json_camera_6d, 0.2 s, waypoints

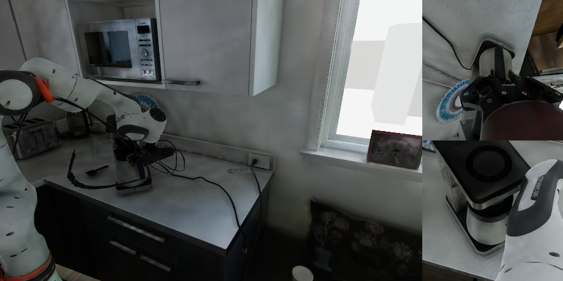R -347 102 1169, -43 58 69, -69 28 -67, 47. Camera 696, -2 -93 -37
{"arm": {"position": [-0.347, 0.102, 1.169], "rotation": [0.578, 0.764, -0.287, -0.694, 0.275, -0.666], "gripper": 0.047}}

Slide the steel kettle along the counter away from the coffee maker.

{"arm": {"position": [-0.351, 0.099, 1.181], "rotation": [0.589, 0.739, -0.325, -0.706, 0.276, -0.652], "gripper": 0.046}}
